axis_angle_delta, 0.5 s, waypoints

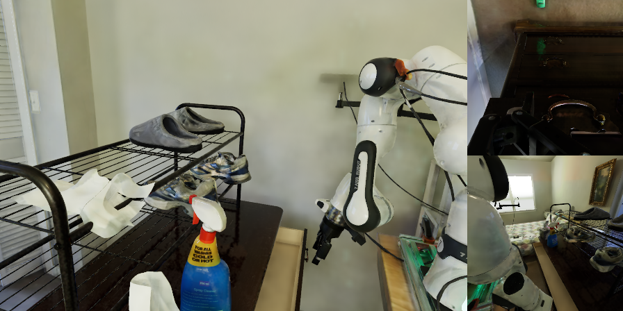R 320 -260 -91, 31 3 -95, -9 100 0, 88. Camera 294 678 529, 34 -90 -27, -93 -37 4

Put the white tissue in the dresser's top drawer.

position: 0.1 1.0 6.9; rotation: 0.08 0.05 -1.00 1.0; gripper: 8.8
